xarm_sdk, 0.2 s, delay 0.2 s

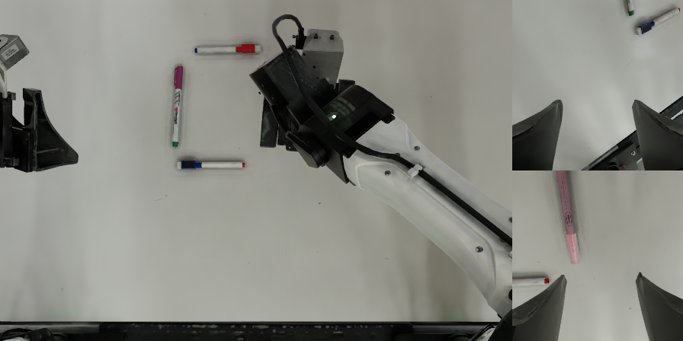R 342 -60 78, 46 1 -89, -6 -100 -4, 68. L 299 290 130, 27 -53 -80, -28 -84 46, 67. Camera 151 5 752, 19 0 -98, 0 -100 0
right.set_servo_cartesian([341.9, -60.0, 77.9, -177.4, -27.0, -4.3])
right.set_gripper_position(684)
left.set_servo_cartesian([299.5, 290.0, 129.6, 150.0, -22.2, -6.3])
left.set_gripper_position(679)

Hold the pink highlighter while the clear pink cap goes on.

right.set_servo_cartesian([315.5, -118.1, 104.8, -178.8, -25.2, -10.0])
right.set_gripper_position(685)
left.set_servo_cartesian([299.5, 290.0, 129.7, 150.0, -22.2, -6.3])
left.set_gripper_position(682)
